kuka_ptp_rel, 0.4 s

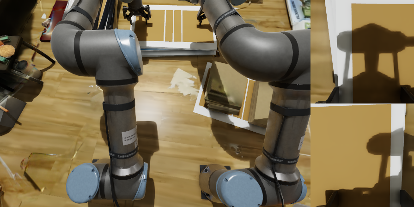R joints -81 -140 -53 -78 93 10, 818 -246 89, 0 5 -100, -2 -100 -5, 88. L joints -87 -141 -49 -80 87 4, 824 150 92, 0 -5 -100, -1 -100 5, 88. Camera 82 4 753, 35 4 -94, 5 -100 -3

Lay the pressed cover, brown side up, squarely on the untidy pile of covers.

R: PTP_REL {A1 -0.08, A2 -2.29, A3 1.32, A4 0.96, A5 0.00, A6 -0.08}
L: PTP_REL {A1 -0.06, A2 -2.27, A3 1.36, A4 0.90, A5 0.00, A6 -0.08}
